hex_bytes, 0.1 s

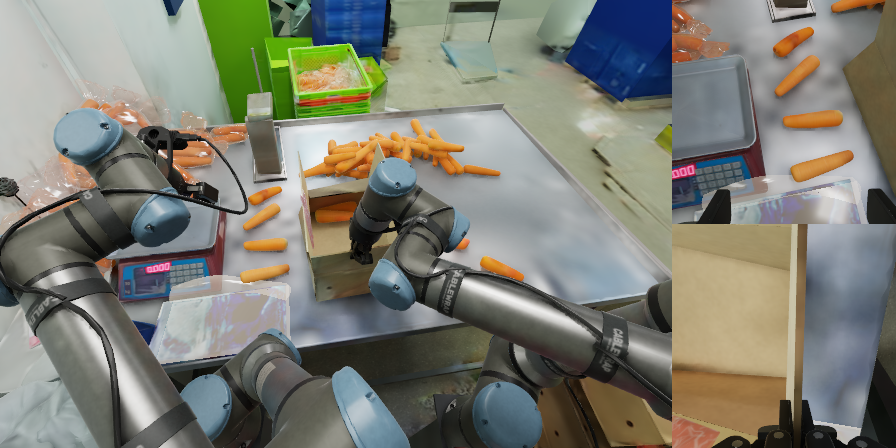R 40 666 458, -17 98 13, 19 16 -97, 6. L -327 505 491, 1 88 48, 100 1 -3, 88. Camera 935, -1 77 64, 100 1 0

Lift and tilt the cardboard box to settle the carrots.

80080580681E7F67FC988800800800800800800000
